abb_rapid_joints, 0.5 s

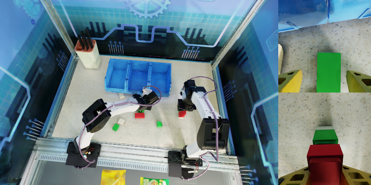R joints 4 94 67 -63 1 1, 283 -289 83, 0 -1 -100, 4 -100 1, 31. L joints -53 121 86 -34 -20 -40, 326 -40 43, 47 -6 -88, -17 -98 -2, 53. Camera -84 -30 980, 46 3 -89, 9 -100 1
T_ROB_R: MoveAbsJ [3.6,94.4,67.0,-62.6,0.6,1.4], vmax, fine, tool0;
T_ROB_R: g_MoveTo 31.1;
T_ROB_L: MoveAbsJ [-53.5,120.7,86.3,-34.5,-19.8,-40.0], vmax, fine, tool0;
T_ROB_L: g_MoveTo 52.7;

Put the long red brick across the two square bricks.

T_ROB_R: MoveAbsJ [3.4,94.4,66.3,-61.8,0.6,1.3], vmax, fine, tool0;
T_ROB_R: g_MoveTo 27.3;
T_ROB_L: MoveAbsJ [-53.2,121.7,86.4,-32.1,-19.4,-39.0], vmax, fine, tool0;
T_ROB_L: g_MoveTo 53.9;
